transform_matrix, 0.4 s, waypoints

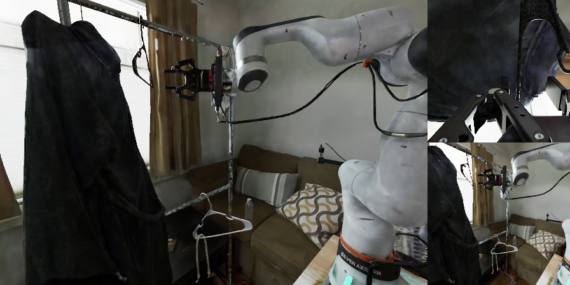R 495 372 969, 41 91 0, -2 1 100, 49. Camera -88 610 867, 79 -59 -18, -60 -80 -1
matrix: -0.912 -0.024 0.410 0.495 0.410 0.010 0.912 0.372 -0.026 1.000 0.001 0.969; gripper: 0.049

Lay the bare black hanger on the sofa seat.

matrix: -0.912 -0.030 0.409 0.525 0.409 0.014 0.912 0.435 -0.033 0.999 -0.001 0.974; gripper: 0.044
